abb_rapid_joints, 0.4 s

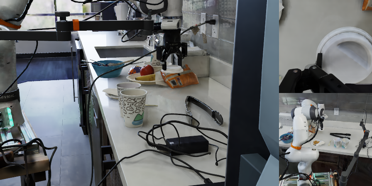R joints 0 27 -17 -93 10 121 64, 663 -165 115, 2 1 -100, 99 10 3, 77. Camera -111 -1482 424, 41 87 -26, 90 -43 -1
MoveAbsJ [-0.2,26.9,-16.8,-93.0,9.7,120.8,63.8], vmax, fine, tool0;
g_MoveTo 77.2;

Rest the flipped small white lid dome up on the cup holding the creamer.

MoveAbsJ [-6.0,13.9,-16.4,-103.5,4.2,117.6,34.2], vmax, fine, tool0;
g_MoveTo 37.2;
